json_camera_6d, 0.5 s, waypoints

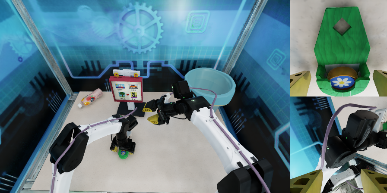R 9 81 623, -86 24 45, 43 81 39, 46. L -124 316 793, -2 82 58, 99 11 -12, 78. Camera 807, -1 -69 -72
{"right": {"position": [0.009, 0.081, 0.623], "rotation": [0.275, -0.529, 0.803, 0.432, 0.814, 0.389], "gripper": 0.046}, "left": {"position": [-0.124, 0.316, 0.793], "rotation": [0.163, -0.568, 0.806, 0.986, 0.109, -0.122], "gripper": 0.078}}

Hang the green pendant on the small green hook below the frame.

{"right": {"position": [0.010, 0.081, 0.623], "rotation": [0.279, -0.526, 0.803, 0.434, 0.815, 0.384], "gripper": 0.047}, "left": {"position": [-0.124, 0.316, 0.795], "rotation": [0.162, -0.576, 0.801, 0.987, 0.113, -0.118], "gripper": 0.079}}
